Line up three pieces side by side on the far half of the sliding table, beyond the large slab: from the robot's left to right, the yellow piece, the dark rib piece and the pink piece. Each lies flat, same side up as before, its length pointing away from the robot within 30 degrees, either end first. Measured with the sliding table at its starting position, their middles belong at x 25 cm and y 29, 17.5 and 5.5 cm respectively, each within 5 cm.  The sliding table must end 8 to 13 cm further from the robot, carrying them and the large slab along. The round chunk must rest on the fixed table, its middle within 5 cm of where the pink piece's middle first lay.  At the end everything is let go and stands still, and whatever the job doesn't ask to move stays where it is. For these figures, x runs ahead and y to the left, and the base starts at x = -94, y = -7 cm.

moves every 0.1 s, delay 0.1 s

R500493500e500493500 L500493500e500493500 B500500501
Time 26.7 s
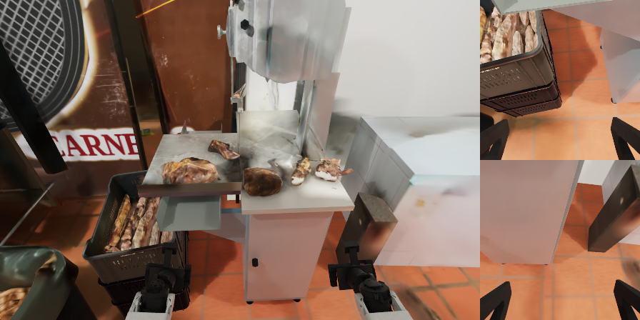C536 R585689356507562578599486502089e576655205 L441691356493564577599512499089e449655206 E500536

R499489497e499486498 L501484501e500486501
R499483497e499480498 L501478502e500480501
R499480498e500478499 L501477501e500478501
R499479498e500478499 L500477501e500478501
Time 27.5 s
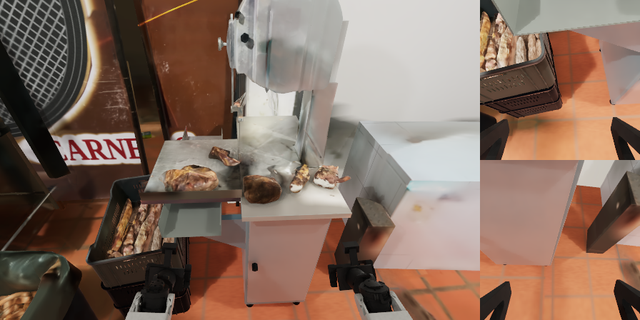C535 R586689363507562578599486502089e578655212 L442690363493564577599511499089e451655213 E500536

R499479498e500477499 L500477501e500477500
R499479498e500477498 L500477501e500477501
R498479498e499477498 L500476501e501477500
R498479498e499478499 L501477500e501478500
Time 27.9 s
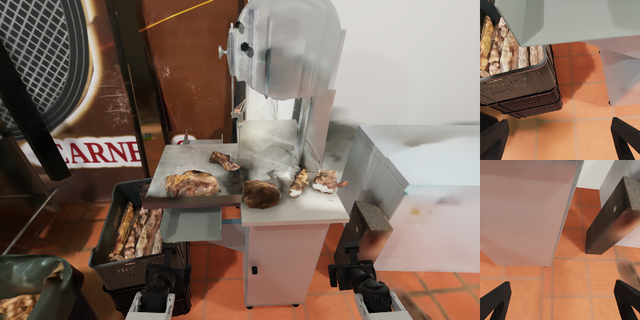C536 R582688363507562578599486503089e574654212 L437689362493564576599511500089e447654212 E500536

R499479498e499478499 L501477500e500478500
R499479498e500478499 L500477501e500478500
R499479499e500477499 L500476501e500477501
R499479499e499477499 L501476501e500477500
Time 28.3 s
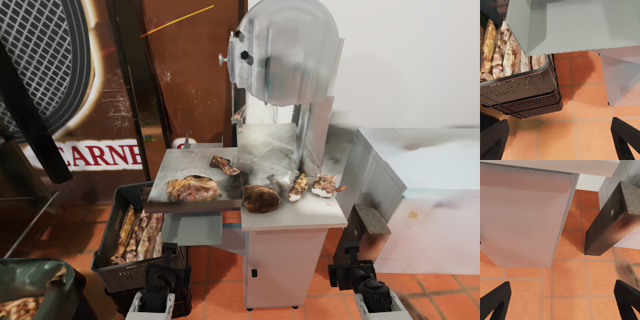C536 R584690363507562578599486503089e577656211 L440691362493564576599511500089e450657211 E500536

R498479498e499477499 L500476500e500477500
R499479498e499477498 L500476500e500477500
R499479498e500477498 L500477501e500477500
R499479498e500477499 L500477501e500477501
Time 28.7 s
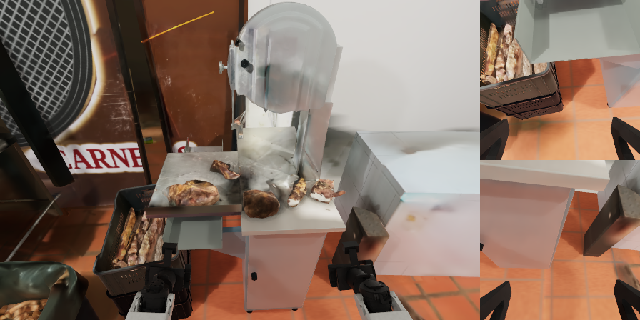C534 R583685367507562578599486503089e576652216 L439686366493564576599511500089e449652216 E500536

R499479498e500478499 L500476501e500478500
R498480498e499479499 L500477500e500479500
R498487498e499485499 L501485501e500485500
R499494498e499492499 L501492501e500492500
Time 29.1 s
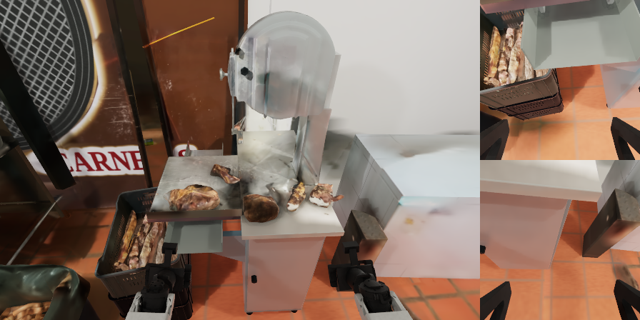C535 R589687362507562578599486503089e581654211 L444688361493564576599511500089e454654211 E500536

R499498498e499496499 L500495501e500496501
Re500498499 L500497500e501498500
Re500498499 L500498500e501498500
hold
L500498500
L500498500
L500498501
L500498501
hold
L500498500
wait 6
R510493492 L506492491500505499500
R521486484500500502500 L512486482500509499500
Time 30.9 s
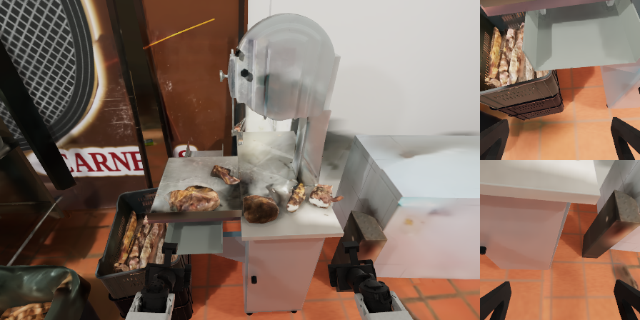C535 R589688362507562578599486503089e581654211 L444689361492564576599512500089e454654211 E500536

R539479472500500503500 L519479466500516498500
R553476463499500502500 L521477455499520498500
R556475458499500502500 L522476448499522499500
R553478456499499502500 L523477446498523499500
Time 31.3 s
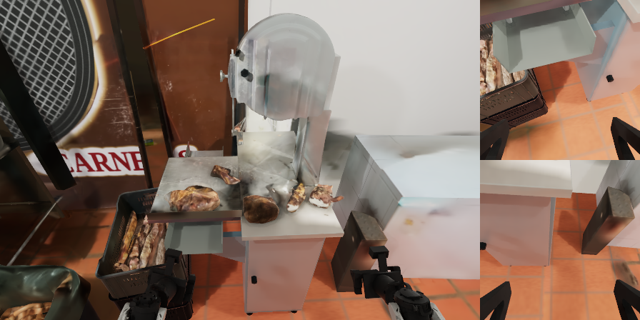C535 R604679351503562578600492503089e590652200 L455680348515563576597506476089e442651199 E500536

R551481454499499503500 L527480444498524498500
R551483453498499503500 L526481444498524499500
R552487452498500502500 L526485444498523499500
R549489453499499502500 L526487445498523499500
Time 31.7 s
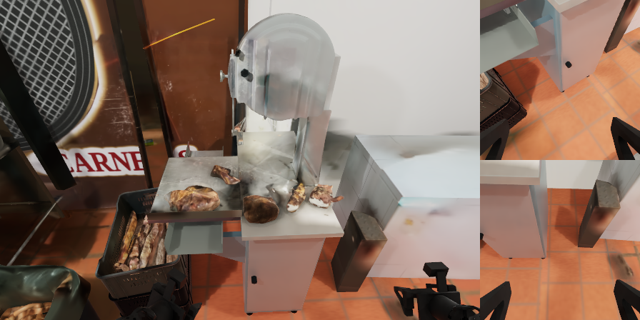C535 R626671333499563577600497503089e602646185 L466672327541564565584502445089e423643185 E500536

R539493461499499502500e526477466 L521492454498518499500
R531496468498500502500e522479473 L516495463498514500500
R514497484 L507497481499507500500
R505497496 L503498493
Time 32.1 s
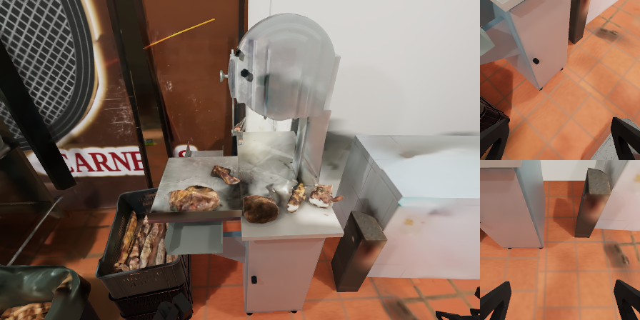C536 R638670313498565576600500502089e606640169 L470670308556565552568500427089e406636177 E500536

R497497502 L500497500
R497498502 L500497500
R499497502 L501498500
R499498502 L501498500
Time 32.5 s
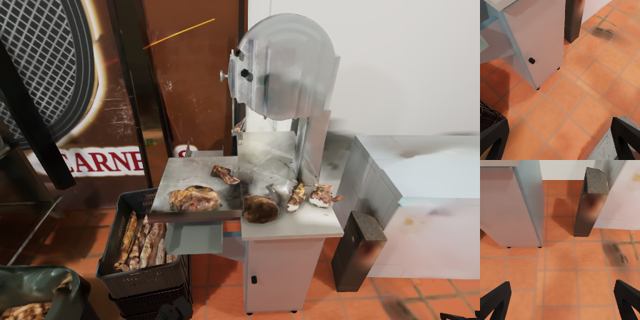C536 R639670313498565576600500503089e607639168 L471670307556565551567499426089e405635176 E500536

R499498502 L500498500
R499498501 L500498500
R499498500
L500498500
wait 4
B505500500
B510499500
B515498501
B518497500
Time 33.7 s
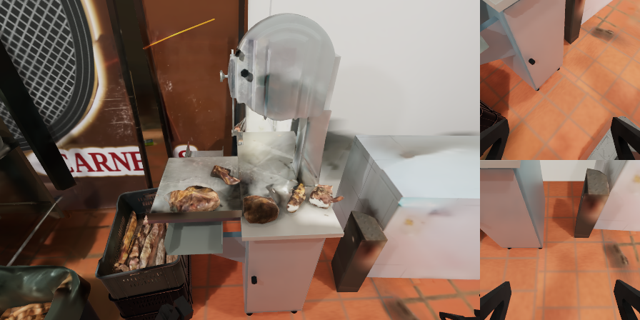C536 R638669314498565576600500503089e607639169 L471670307557565551567499426089e405635177 E500536

B519497500
B519497500
B519497500
B520497501
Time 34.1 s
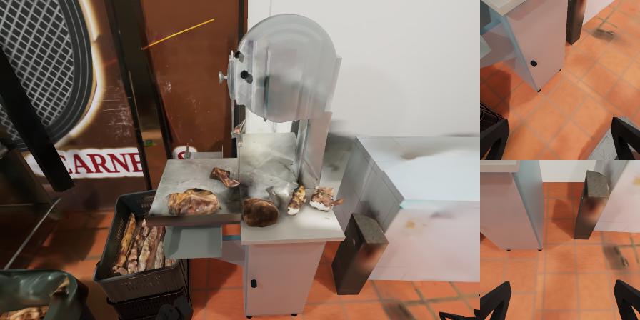C536 R640671313497565576600500504089e610640167 L472672305556565551568499427089e407637174 E500536

B520496500
B520496500
B520496500
B519497500
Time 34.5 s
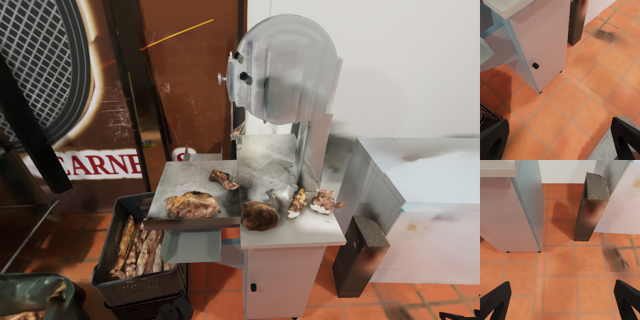C536 R640670318497565576600500504089e611639173 L472671309556565552569499427089e408635178 E500536

B519497500
B519497500
B519496500
B520496500
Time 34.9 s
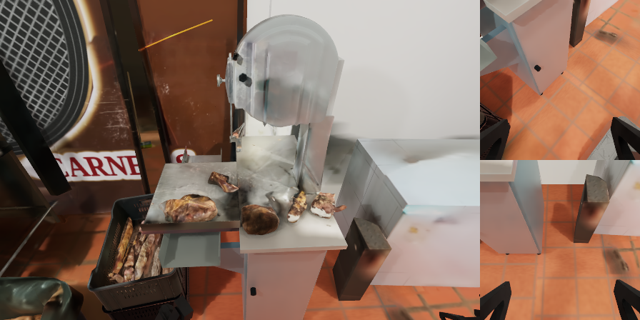C536 R640670320497565576600500504089e610640175 L472671312556565551568499427089e407636181 E500536

B520496500
B520497500
B519497500
B519497500
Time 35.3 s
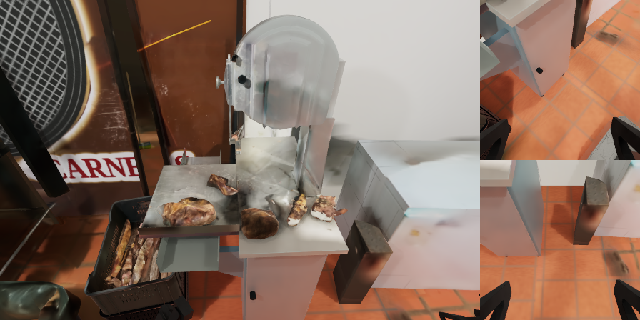C536 R640670316498565576600500503089e610639171 L473670309556565551568499426089e407635178 E500536

B519496500
B519496500
B519496500
B520497500
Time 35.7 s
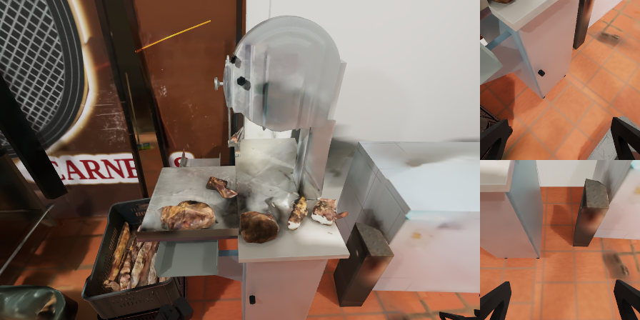C536 R637672317498565576600500503089e607642172 L470673310556565551568499426089e404638179 E500536

B520497500
B520497500
B520497500
B519496500
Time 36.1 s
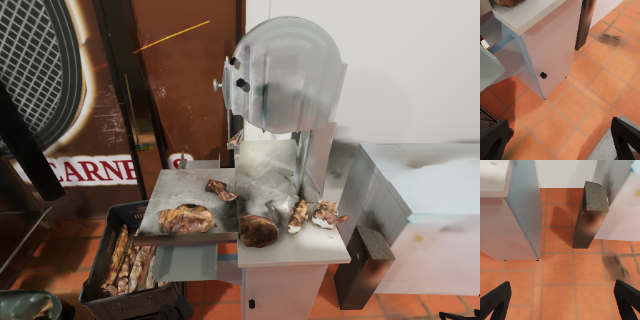C535 R643675320497565576600500504089e613644175 L475675312556565551568499427089e410640181 E500536

B519496500
B519496500
B519497501
B519497500
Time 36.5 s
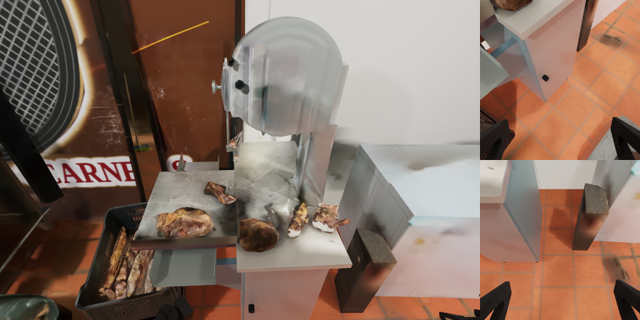C536 R640676321497565576600500504089e610645175 L472677312556565551568499427089e407641181 E500536

B519497500
B520496500
B520496500
B520496500
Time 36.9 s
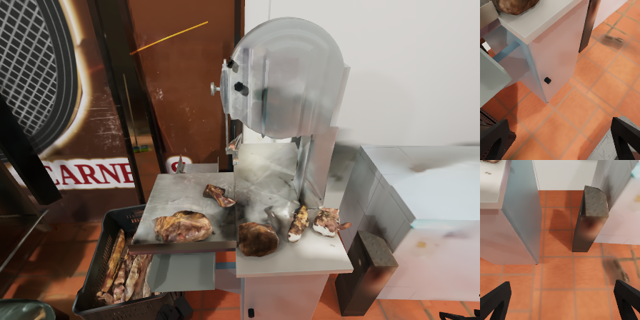C535 R640670316497565576600500504089e610639171 L473670308556565551568499427089e407635177 E500536

B520497500
B519497500
B519497500
B519496500
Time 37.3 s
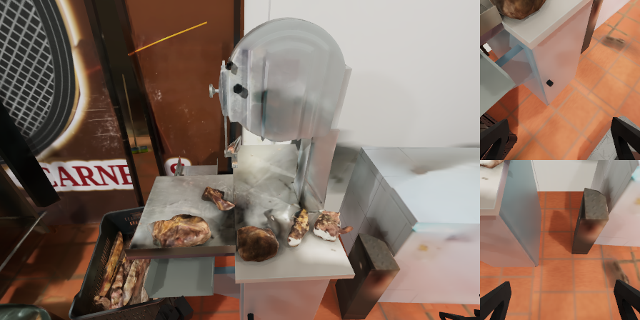C536 R641673317497565576600500503089e611642172 L474673309556565551568499427089e408638179 E500536

B519496500
B519496500
B520497500
B520497500
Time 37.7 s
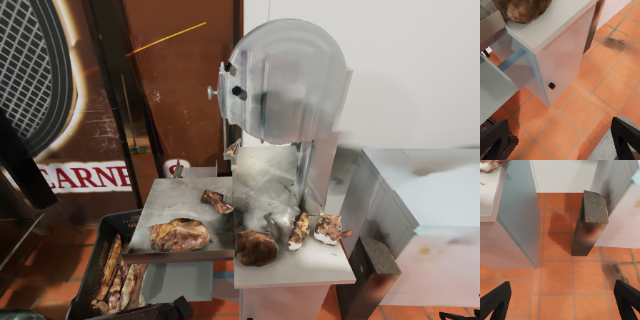C536 R639672316497565576600500504089e609641170 L471673308556565551568499427089e406637177 E500536

B520497500
B520497501
B519496500
B519496500
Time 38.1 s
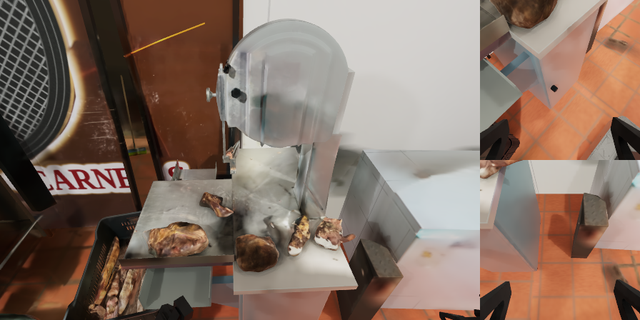C536 R640668322496565576600500505089e612637176 L473668311556565552569499428089e410633180 E500536

B519496500
B519497500
B519497500
B519497500
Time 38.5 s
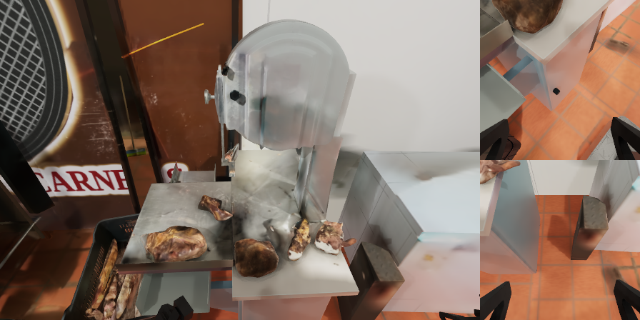C536 R641670318497565576600500503089e610640172 L473671310556565551568499426089e408636179 E500536

B519496500
B520496500
B520496500
B520497500
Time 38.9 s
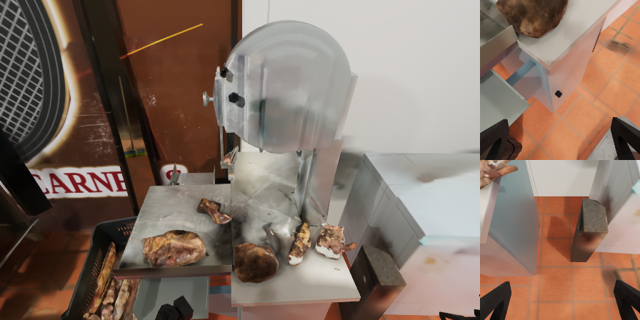C535 R645672318497565576600500504089e616642173 L478673310556565551568499427089e413638179 E500536

B519497500
B519497500
B519496500
B519496500
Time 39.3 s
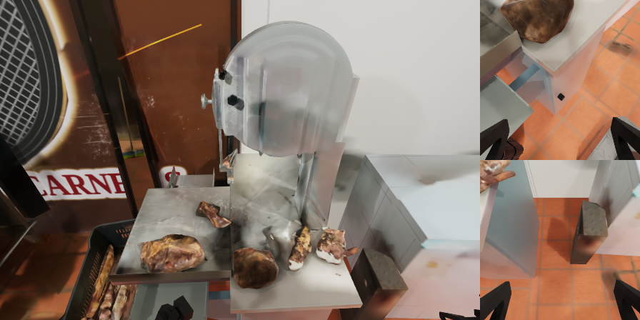C535 R642667320497565576600500504089e613637174 L475668311556565552568499427089e410633180 E500536

B520496500
B520497500
B520497500
B519497500
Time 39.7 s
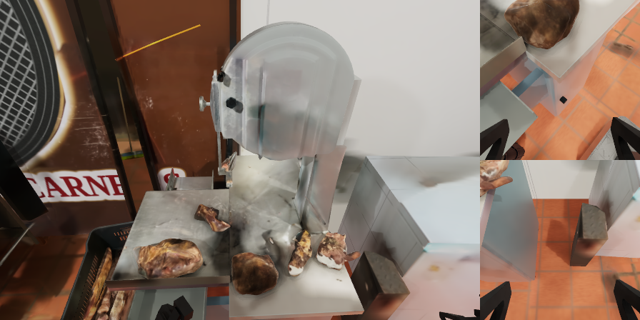C536 R640671319497565576600500504089e611640173 L473671310556565551568499427089e408636179 E500536

B519497500
B519496500
B519496500
B519496500
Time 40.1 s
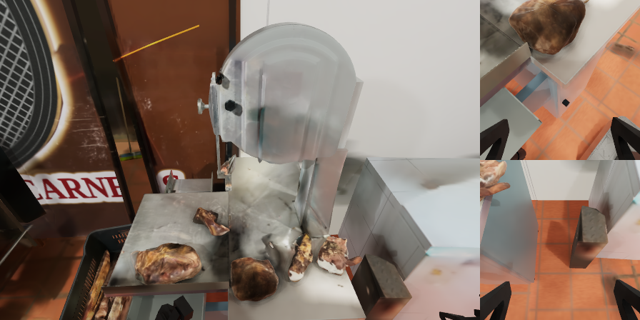C535 R642673319497565576600500504089e612642174 L474673311556565552568499427089e409638180 E500536

B520497500
B520497500
B520497500
B519496500
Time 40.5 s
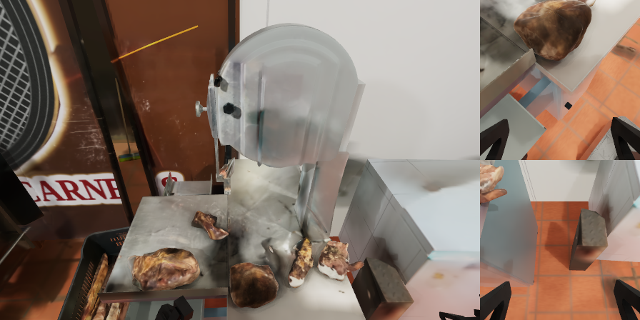C535 R640668322496565576600500505089e612638177 L473669312556565552569499427089e409634181 E500536

B519496500
B519496500
B519497500
B519497500
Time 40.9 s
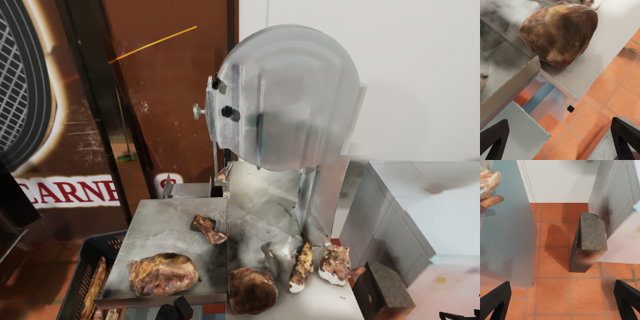C535 R642669318497565576600500503089e612638173 L474669310556565551568499427089e409634179 E500536

B520497500
B520497500
B520496500
B519496500
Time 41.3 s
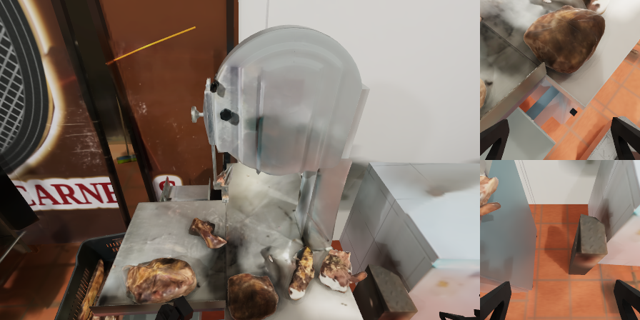C535 R640666319497565576600500503089e610635174 L472666311556565551568499426089e407631180 E500536

B519496500
B519497500
B519497500
B520497500
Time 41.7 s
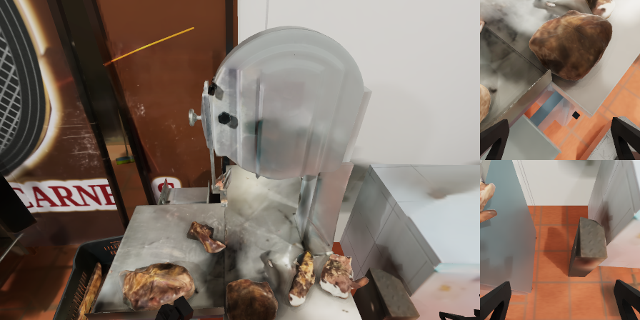C535 R639670318497565576600500503089e609640172 L472671310556565551568499426089e406636179 E500536

B520496500
B520496500
B519496500
B519497500
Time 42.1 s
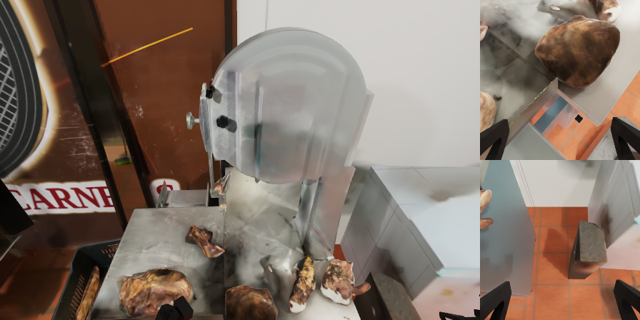C535 R643670322496565576600500506089e616640176 L476671311555565552569499428089e413636178 E500536

B519497500
B514497500
B510498500
B505499500
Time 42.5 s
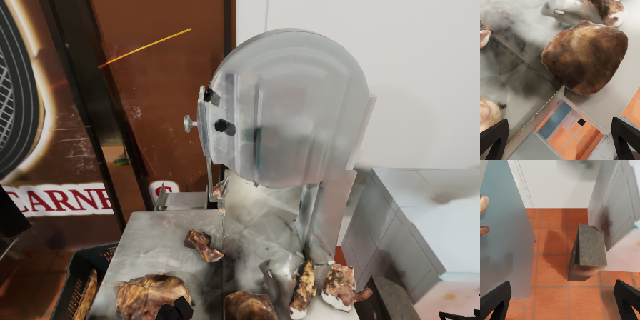C535 R637669318497565576600500504089e608638173 L469669309556565552568499427089e405634178 E500536

hold
hold
hold
E500624
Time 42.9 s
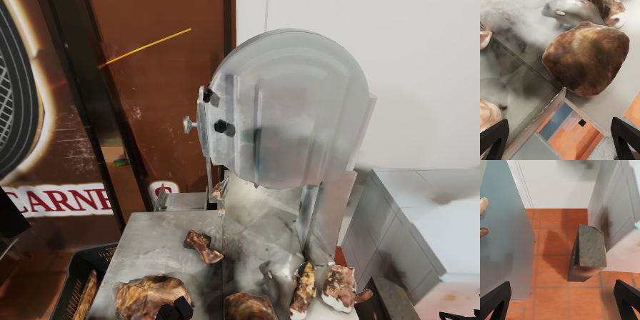C535 R637669318497565576600500504089e608638173 L469669309556565552568499427089e405634178 E500539

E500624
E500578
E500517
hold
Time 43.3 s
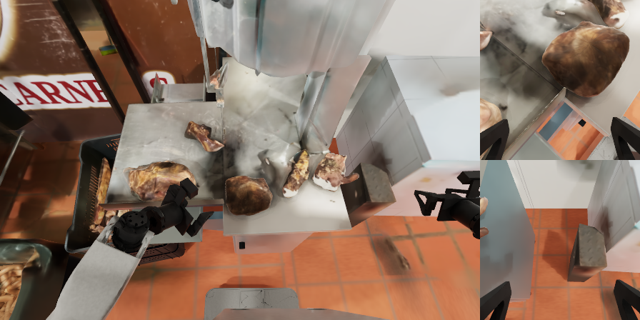C560 R639663318497565576600500504089e610633172 L471664309556565552569499427089e406629178 E500561

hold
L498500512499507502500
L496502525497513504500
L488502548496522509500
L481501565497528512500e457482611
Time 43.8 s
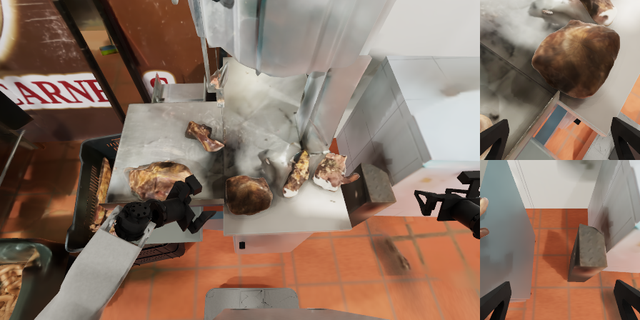C560 R639663318497565576600500504089e610633172 L473665312561567543560497420089e403629186 E500561

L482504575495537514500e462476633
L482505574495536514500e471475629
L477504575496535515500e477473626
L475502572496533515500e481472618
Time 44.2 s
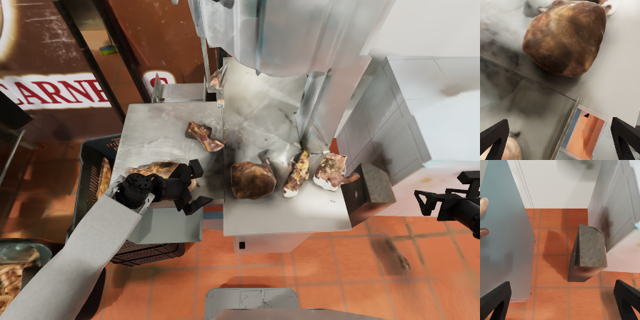C560 R639663318497565576600500504089e610633172 L472666322564571531545499411089e396627205 E500561

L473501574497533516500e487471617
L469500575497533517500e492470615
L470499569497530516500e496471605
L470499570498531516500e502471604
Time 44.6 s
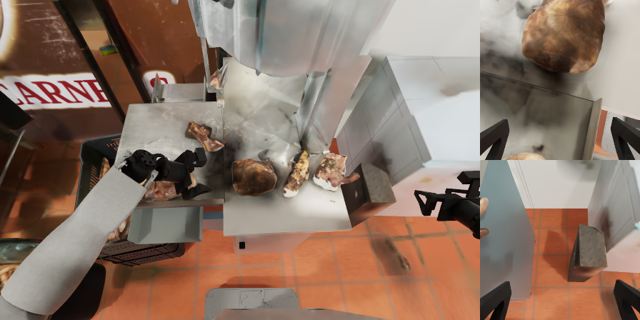C560 R639663318497565576600500504089e610633172 L472668331564574519528499404089e394626221 E500561

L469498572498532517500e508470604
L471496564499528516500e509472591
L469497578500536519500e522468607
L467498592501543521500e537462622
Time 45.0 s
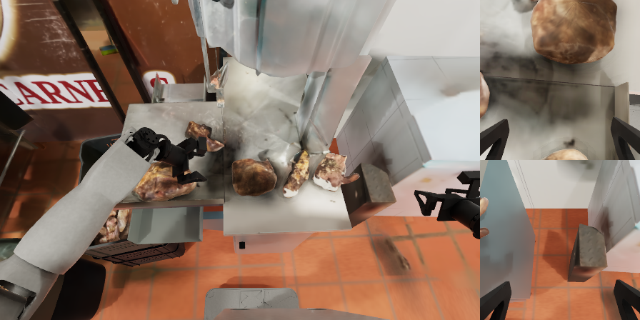C560 R639663318497565576600500504089e610633172 L468670341560579507511500401089e395622237 E500561

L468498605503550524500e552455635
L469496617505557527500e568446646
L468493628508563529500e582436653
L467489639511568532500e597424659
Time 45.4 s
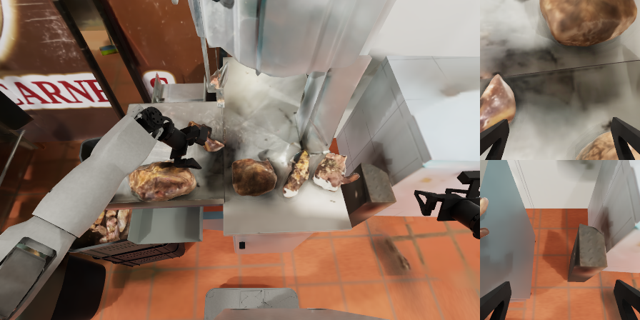C560 R639663318497565576600500504089e610633172 L466673353554584496489503401089e400619254 E500561

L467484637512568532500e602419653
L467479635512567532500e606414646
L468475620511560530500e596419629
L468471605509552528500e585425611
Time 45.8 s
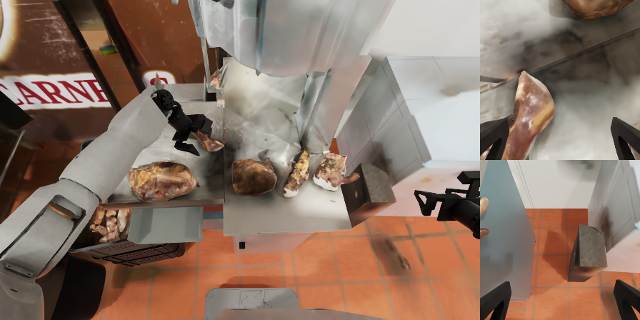C560 R639663318497565576600500504089e610633172 L465676366547588490468506406089e408615269 E500561

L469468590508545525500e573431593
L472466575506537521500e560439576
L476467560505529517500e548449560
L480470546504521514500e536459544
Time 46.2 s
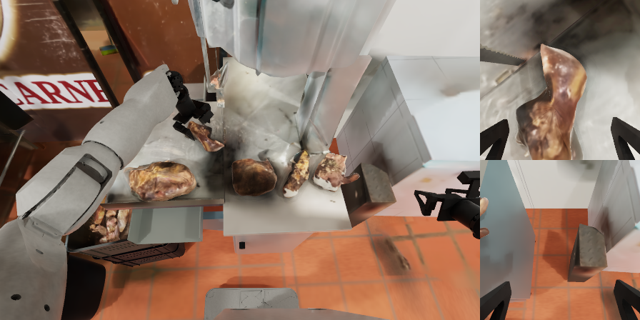C560 R639663318497565576600500504089e610633172 L461676383529594483440505420089e421605287 E500561

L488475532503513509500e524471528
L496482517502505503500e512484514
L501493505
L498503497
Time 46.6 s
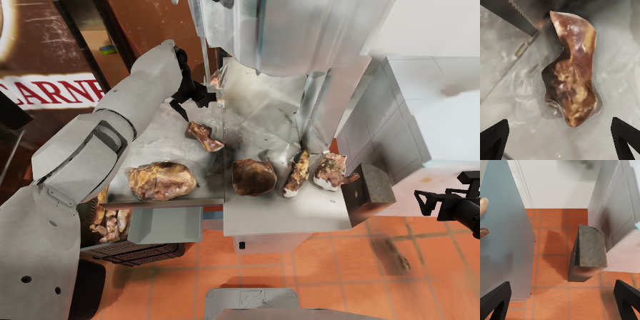C560 R639663318497565576600500504089e610633172 L459668394518597484428502431089e430596298 E500561

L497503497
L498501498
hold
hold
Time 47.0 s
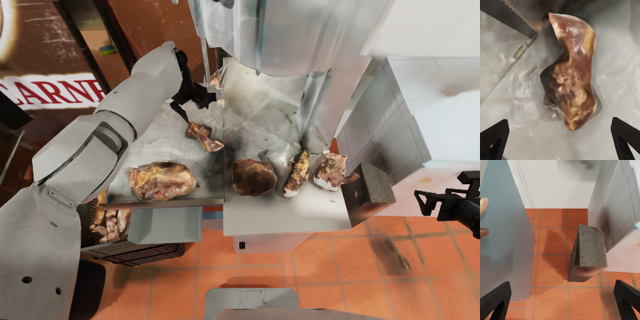C560 R639663318497565576600500504089e610633172 L459669393518597483428502431089e430597297 E500561

L501511494499501501500
L502523489500503501500
L505535487
L506541488
L506536491
